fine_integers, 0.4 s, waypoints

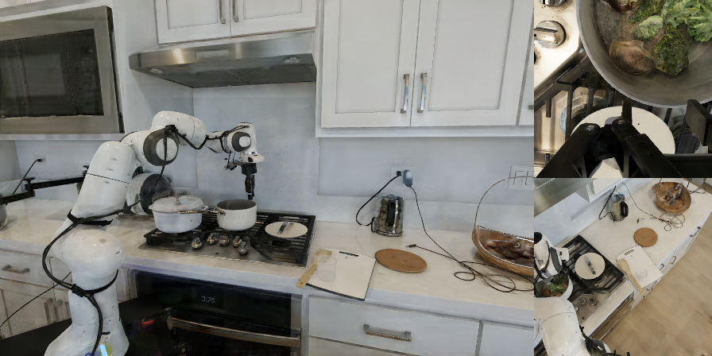R 650 245 207, 4 0 -100, 62 79 3, 49. Camera 54 -817 515, 54 83 -18, 84 -55 -1
65003,24549,20690,10103,29292,185,4940

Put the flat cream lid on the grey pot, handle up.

70839,18925,19426,1929,30823,175,4965
